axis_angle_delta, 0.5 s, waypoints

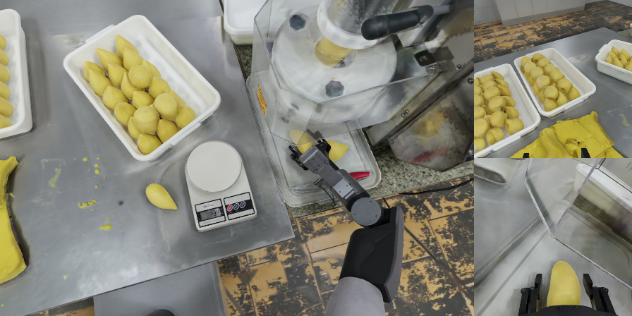R 399 -559 34, 89 23 -40, 40 -82 41, 55. L 366 432 293, 77 -29 -56, -37 -93 -3, 70. Camera 127 -323 775, 34 -7 -94, -22 -98 0

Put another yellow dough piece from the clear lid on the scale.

right position: 0.9 0.0 -0.1; rotation: -0.10 -0.99 0.09 0.2; gripper: 4.5
